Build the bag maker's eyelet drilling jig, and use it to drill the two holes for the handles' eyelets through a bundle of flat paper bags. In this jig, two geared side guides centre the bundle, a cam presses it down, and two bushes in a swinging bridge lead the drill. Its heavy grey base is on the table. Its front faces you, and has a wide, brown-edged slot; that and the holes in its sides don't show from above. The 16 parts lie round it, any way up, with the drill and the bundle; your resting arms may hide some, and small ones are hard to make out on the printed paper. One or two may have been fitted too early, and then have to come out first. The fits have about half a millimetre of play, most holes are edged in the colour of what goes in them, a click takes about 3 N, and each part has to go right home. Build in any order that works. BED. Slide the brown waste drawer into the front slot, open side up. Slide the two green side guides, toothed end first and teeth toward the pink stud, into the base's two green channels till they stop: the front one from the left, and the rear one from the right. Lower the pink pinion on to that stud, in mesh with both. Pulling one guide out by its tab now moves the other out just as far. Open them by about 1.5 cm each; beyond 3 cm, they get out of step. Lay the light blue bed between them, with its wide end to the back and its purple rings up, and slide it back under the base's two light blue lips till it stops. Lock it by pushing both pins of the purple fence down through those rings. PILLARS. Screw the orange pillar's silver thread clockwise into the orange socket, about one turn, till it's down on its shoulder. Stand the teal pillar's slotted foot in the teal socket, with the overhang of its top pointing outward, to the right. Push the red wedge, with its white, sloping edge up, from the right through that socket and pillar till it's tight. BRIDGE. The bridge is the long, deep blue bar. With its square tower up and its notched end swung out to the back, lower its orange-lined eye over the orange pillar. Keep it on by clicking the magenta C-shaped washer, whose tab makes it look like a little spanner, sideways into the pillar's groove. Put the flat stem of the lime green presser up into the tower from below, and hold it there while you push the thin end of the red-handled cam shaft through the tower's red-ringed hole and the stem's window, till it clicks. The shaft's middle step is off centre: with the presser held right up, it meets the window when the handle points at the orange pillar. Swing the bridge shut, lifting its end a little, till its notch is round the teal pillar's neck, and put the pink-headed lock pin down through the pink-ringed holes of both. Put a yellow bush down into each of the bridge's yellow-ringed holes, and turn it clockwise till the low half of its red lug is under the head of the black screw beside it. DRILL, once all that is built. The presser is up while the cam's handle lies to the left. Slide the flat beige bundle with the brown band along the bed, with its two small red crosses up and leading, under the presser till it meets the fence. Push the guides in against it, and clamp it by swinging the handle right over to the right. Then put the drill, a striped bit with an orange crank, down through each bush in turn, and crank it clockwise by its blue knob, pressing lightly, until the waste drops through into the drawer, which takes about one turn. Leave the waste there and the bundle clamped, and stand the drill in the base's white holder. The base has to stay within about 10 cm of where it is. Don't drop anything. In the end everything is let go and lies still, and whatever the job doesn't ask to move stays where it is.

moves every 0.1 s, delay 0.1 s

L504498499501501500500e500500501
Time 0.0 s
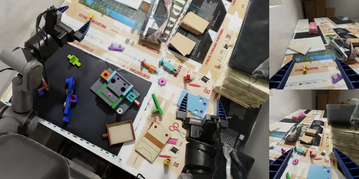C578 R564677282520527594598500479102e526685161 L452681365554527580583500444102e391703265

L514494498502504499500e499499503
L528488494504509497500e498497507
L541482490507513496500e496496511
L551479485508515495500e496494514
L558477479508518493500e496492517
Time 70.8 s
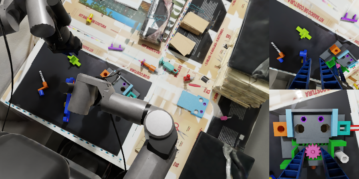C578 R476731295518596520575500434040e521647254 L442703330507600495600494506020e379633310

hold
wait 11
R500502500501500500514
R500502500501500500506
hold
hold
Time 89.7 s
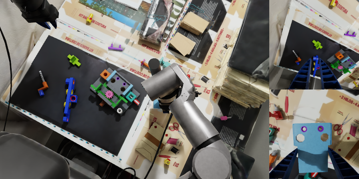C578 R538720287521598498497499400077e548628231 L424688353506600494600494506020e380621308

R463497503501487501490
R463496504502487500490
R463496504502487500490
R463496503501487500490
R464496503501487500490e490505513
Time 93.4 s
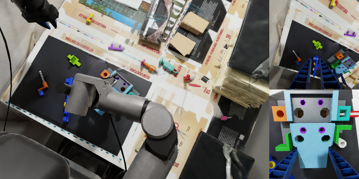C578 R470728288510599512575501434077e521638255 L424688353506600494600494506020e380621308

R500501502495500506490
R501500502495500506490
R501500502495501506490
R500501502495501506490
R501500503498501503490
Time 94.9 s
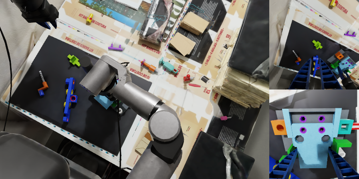C578 R477728296499600502575502434077e524641253 L424688353506600494600494506020e380621308

R505500506
R504500505
R504500505
R504500504
R503500503
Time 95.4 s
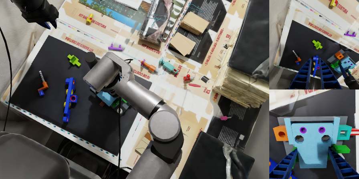C578 R479728299499600502575502434077e524641253 L424688353506600494600494506020e380621308

R502500502
R502500502
R502500502
R502500502e500505499
R502500502e501505499
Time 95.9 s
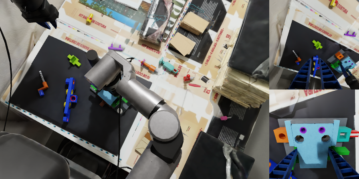C578 R480728300499600501575502434077e524641253 L424688353506600494600494506020e380621308

R501500502
R501500502
R502500502
R501500502
R501500502
R501500502
R501500502
R501500502
R501500502
R501500502
R502500502
R501500501500500500514 L512509498505501500540
R500500501500500500511 L524518495510502500540
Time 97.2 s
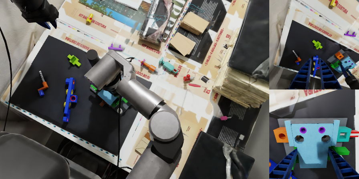C578 R480728300499600501575502434078e524642253 L425688353507600496600494506026e379621308

R499500500500500500507 L526521492511504500540
R498494498 L525521492511503500537
R498489498 L526522493512503500525
R499485500 L526522492511504500510
R505481496502499502500 L527522491511504500500
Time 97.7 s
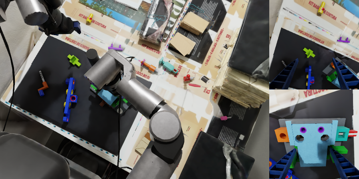C578 R480726300499600501575502434087e525641252 L439698351508598517600492501087e378622308

R511477491503498504500 L528523492511503500500
R513477489504498505500 L527522491511503501500
R517481485505496506500 L527522491511503501500
R521484480506495507500 L529522491511504501500
R523487480506496507500 L527522491511504501500e524518505
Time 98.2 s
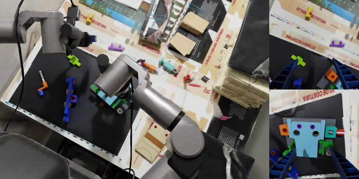C578 R487716295492599508577512438087e537636243 L452708348509592537600492496088e386626310

R523488479506496508500 L527522491511504501500e527520504
R524488478507496508500e534501451 L529523491511503501500
R525489479507497507500e529501451 L528522491511503502500
R523489479507496507500 L526523491511503502500
R525488478507496507500 L527523493511502502500
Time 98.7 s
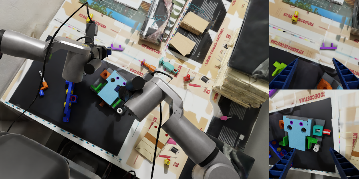C578 R499710285478596520579529447087e554634221 L467718345510583556599495490088e400635310

R525489479507497506500 L526523493510502502500
R526489479507497506500 L523524498509502502500
R525489479507497507500 L519526503508501502500
R525491481507498506500 L516524505507501501500
R515495487504499503500 L510516502504501501500
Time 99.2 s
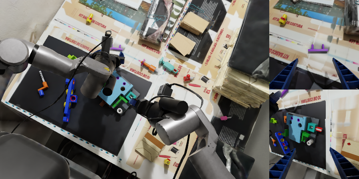C578 R511704276465589530578545458087e560629197 L479729345510572569599499487088e416645307

R512496489503499502500 L503507500
R509494490504498503500
R513495490503499503500 Le497506500
R510496492502499502500 Le497506500
R508497494502500502500
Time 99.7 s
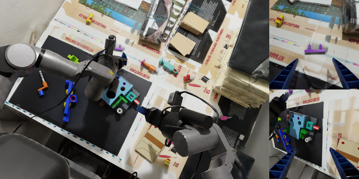C578 R517702271460585535577552463087e559623185 L480732345510570570599500486088e419649305

R506497495
R506498495501500501500
R505497496502499501500
R505497495502499502500
R505497496
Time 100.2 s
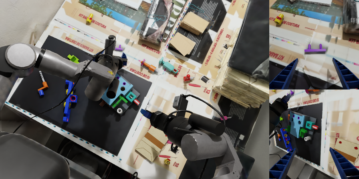C578 R519700268457582537576555466087e558621181 L480732345510571570599500486088e418650305

R503499498
hold
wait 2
L501507507
L502513513
L501515512
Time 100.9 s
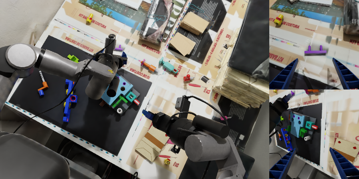C578 R521700268456582538576556466087e558620180 L480733347510570570599500486088e418650305

L501510507
L501508505
L502508505
L502508505
L502507504
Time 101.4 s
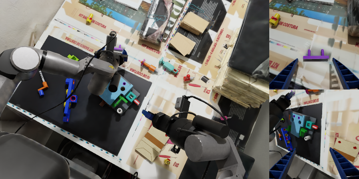C578 R521700268456582537576556466087e558620180 L481738352509570570599500487088e419654304

L502506503
L501505502
L501505502
L502505502
L502504500499500500471
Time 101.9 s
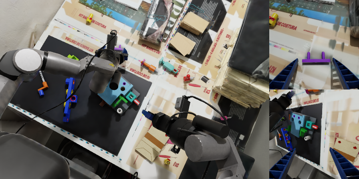C578 R521700268456582537576556466087e558620180 L481740354509570570599500487088e420655303

L501502499499500500471
L501501498499500500482
L502501498500501500488
L501501498500501500488
L501501498500500500488
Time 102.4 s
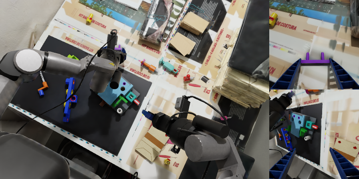C578 R520700268456582537576556466087e558620180 L481740355509571570599500487071e420655303

hold
hold
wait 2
L500491499
L500482499
L502467499500497494490
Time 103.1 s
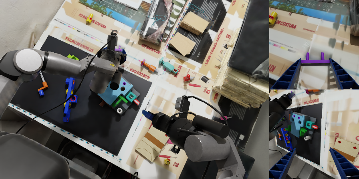C578 R520700268456582537576556466087e558620180 L481739353509571570599500487071e420654303

L502459497499493489490
L503463494498490487490
L503470492498489485490
L503479490497489485490
L502483491497488485490
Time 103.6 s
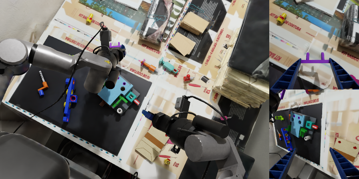C578 R520700268456582537576556466087e558620180 L482724349513572568598480502071e414647307

L502487490497488485490
L502490490497489485490
L502492491496489485490e489509502
L501493491496488485490e489511501
L501495491496488485490
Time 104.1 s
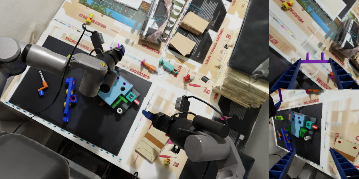C578 R520700268456582537576556466087e558620180 L483719344518572567586455525071e410648308

L501496490496488485490
L501496491495488486490
L501496491495488486490
L501496491496488485490
L501497490495488486490
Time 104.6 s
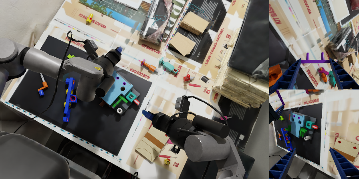C578 R520700268456582537576556466087e558620180 L484717338523573565564438546071e406653308

L501498490495488486490
L502497491495488486490
L502498489494489486490
L503497490494489486490
L502498490494488486490
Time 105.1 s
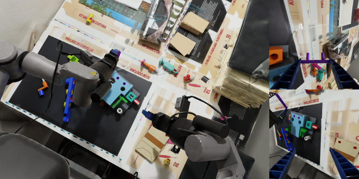C578 R520700268456582537576556466087e558620180 L485717332528573562535432564071e404658307

L502498490494488486490
L502498489494488486490
L502497490493488486490
L502497489493489486490
L502497490493488487490
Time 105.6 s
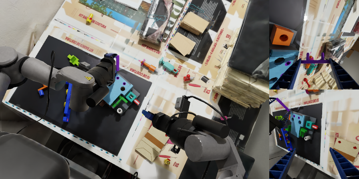C578 R520700268456582537576556466087e558620180 L486716326533573560502436577071e401665305

L502498489493488487490
L502497489493488486490
L501498489492488487490
L502498490492488487490
L502497490492488487490
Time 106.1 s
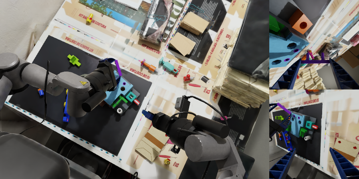C578 R520700268456582537576556466087e558620180 L487715320538573557471451582071e400671302

L502497489492488487490
L502497490492488487490
L502497490492489487490
L501496490492489487490
L501495490491488488490
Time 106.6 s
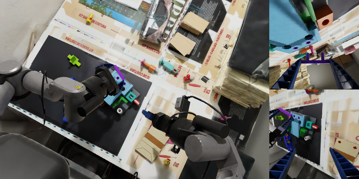C578 R520700268456582537576556466087e558620180 L489714314543572555444473579071e399679297

L502496490491488488490
L502497490491488487490e501526476
L500505493494492492490e498528473
L499512496496495496490
L499512499498497498490
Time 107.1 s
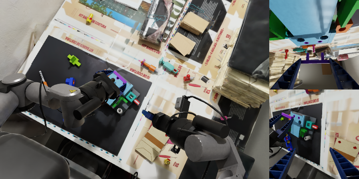C578 R520700268456582537576556466087e558620180 L489714309547571553429495570071e398689288

L499510500499498499490e497515482
L500508500499499499490e499516479
L499508500498498498490
L499507501499498498490
L499507501499498499490
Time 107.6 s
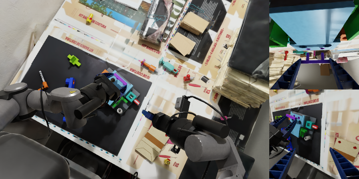C578 R520700268456582537576556466087e558620180 L490719308548571552427500568071e397694281

L499506501e500508488
L499502501e501507489
hold
L499499503
L500499502
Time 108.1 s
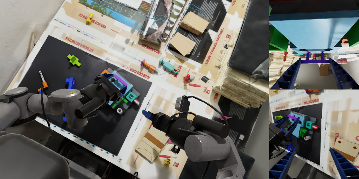C578 R520700268456582537576556466087e558620180 L490721308548571552426501567071e396697278

L500499502
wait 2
L500501502501499499490
L501503503502500498490
L500506500
L498506500
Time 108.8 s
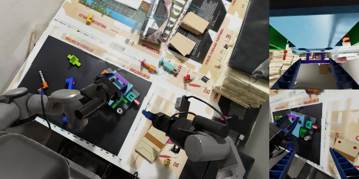C578 R520700268456582537576556466087e558620180 L490721309549569553426501567071e396697277

L499506500e499505492
L499506500e499505491
L500505499
L500504499
L499504499
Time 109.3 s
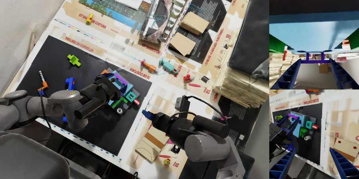C578 R520700268456582537576556466087e558620180 L490722309549569554426501567071e395698275

L499504499
L499504499
L499504499
L499504499
L499504499
L499504499
L499504499
L499504499
L499504499
L499504499
L499501498
L499497497
L500499498
L502501499
L501504500
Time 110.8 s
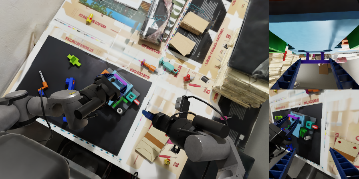C578 R520700268456582537576556466087e558620180 L490722309548569553426500567071e395698275

L500505499
L500504499
L500502499
hold
hold
